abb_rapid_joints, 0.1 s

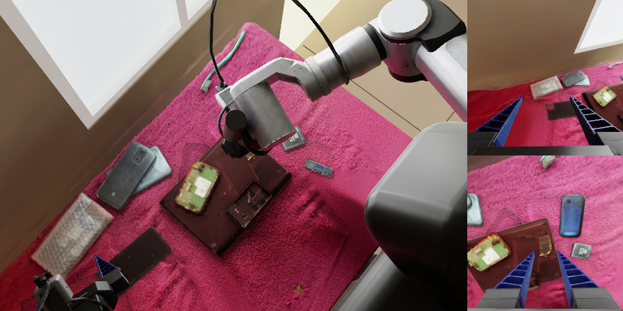R joints -72 -40 75 -91 -63 76 -4, 397 -109 66, 19 -6 -98, -27 -96 1, 49. L joints -3 30 24 -125 48 73 102, 443 322 229, 79 -22 -57, -26 -96 0, 103. Camera 169 193 1183, 20 -22 -95, -76 -65 -1
T_ROB_R: MoveAbsJ [-72.4,-39.7,75.1,-90.5,-62.7,75.8,-3.6], vmax, fine, tool0;
T_ROB_R: g_MoveTo 49.3;
T_ROB_L: MoveAbsJ [-3.2,29.7,23.9,-125.3,48.2,72.7,101.9], vmax, fine, tool0;
T_ROB_L: g_MoveTo 103.4;

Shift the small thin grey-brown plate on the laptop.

T_ROB_R: MoveAbsJ [-71.1,-39.5,74.3,-89.2,-62.3,75.3,-6.0], vmax, fine, tool0;
T_ROB_R: g_MoveTo 48.2;
